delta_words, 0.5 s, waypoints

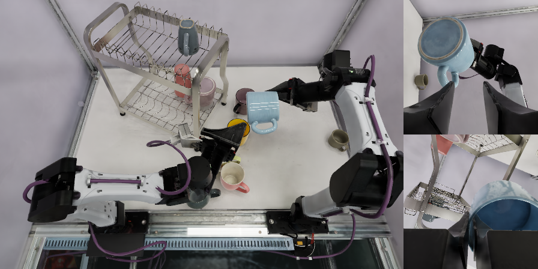R 198 559 462, -70 62 36, -11 41 -91, 4. L 88 531 318, 39 -6 92, 8 -99 -10, 39. Camera 848, -2 87 50, 100 2 0

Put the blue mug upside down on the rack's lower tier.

R left 11 up 33 near 11 cw 2 tipleft 8 close 4 L right 12 up 2 tipnear 3 ccw 3 tipright 1 open 1
